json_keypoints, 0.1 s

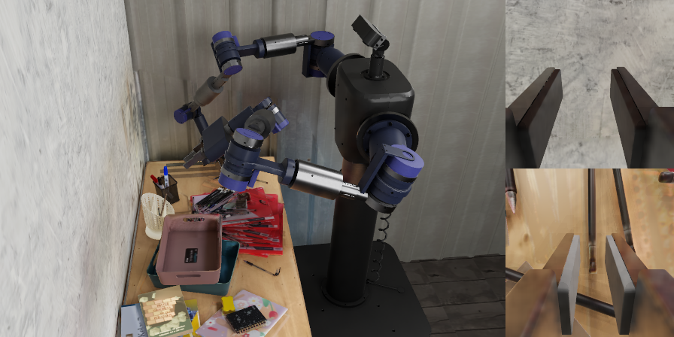R 415 -364 33, -37 32 -87, 66 75 0, 14. L 551 65 389, 79 2 -61, -2 100 0, 28. Camera 492 1497 1333, -9 -82 -56, -99 10 0
{"right": {"points": [458.7, -401.6, 138.3, 403.2, -376.5, 33.5, 425.8, -350.5, 33.4]}, "left": {"points": [456.8, 62.9, 462.5, 550.9, 88.8, 388.8, 552.0, 41.2, 388.8]}}

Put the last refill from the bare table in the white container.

{"right": {"points": [457.3, -400.8, 136.0, 402.1, -374.4, 31.5, 423.4, -350.1, 31.4]}, "left": {"points": [456.0, 61.9, 459.8, 549.8, 87.5, 385.6, 550.7, 40.5, 385.4]}}
